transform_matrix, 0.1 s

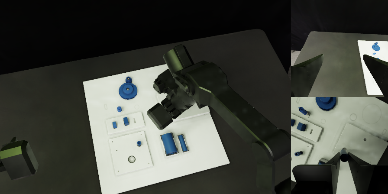R 418 -162 87, 22 10 -97, 41 -91 0, 13. L 347 252 281, 77 0 -64, 1 -100 1, 85. Camera 150 0 760, 43 -12 -90, -26 -97 1
right matrix: 0.883 0.413 0.223 0.418 0.401 -0.911 0.102 -0.162 0.245 -0.001 -0.970 0.087; gripper: 0.013
left matrix: 0.642 0.013 0.766 0.347 0.018 -1.000 0.002 0.252 0.766 0.013 -0.643 0.281; gripper: 0.085

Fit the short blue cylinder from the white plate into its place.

right matrix: 0.887 0.412 0.206 0.392 0.401 -0.911 0.095 -0.123 0.227 -0.002 -0.974 0.089; gripper: 0.000
left matrix: 0.642 0.014 0.766 0.347 0.018 -1.000 0.002 0.252 0.766 0.013 -0.642 0.281
